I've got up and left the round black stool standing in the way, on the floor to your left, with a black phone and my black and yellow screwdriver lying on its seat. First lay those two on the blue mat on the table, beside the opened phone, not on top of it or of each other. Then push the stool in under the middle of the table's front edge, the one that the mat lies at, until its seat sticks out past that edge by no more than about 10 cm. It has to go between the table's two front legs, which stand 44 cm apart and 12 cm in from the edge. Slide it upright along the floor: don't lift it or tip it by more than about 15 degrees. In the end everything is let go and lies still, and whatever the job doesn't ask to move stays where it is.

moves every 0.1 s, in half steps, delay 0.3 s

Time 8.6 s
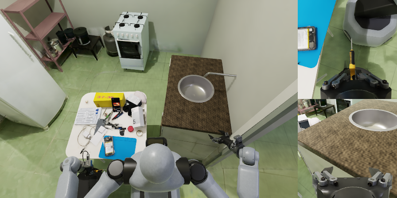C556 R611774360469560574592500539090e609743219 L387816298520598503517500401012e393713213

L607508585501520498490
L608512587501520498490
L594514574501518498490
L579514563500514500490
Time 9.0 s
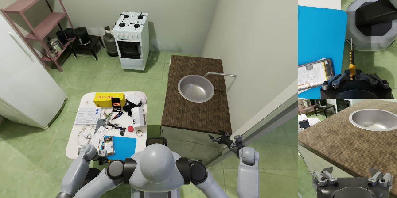C556 R611774360469560574592500539090e609743219 L406816313519598501504500400012e379717226

L556510547500510500490
L540508538500508500490
L518504519
L504502506
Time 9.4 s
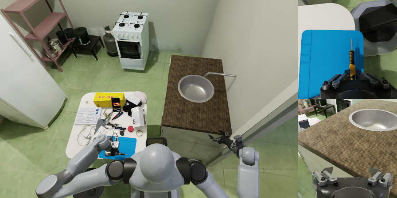C556 R611774360469560574592500539090e609743219 L426819330520598499493500400012e363720257

L498500504
hold
hold
hold
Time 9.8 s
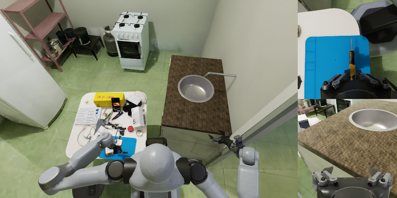C556 R611774360469560574592500539090e609743219 L430819333520598498490500400012e361720266

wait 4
L500514500
L502526501
L502528496
L500522496
L497518497
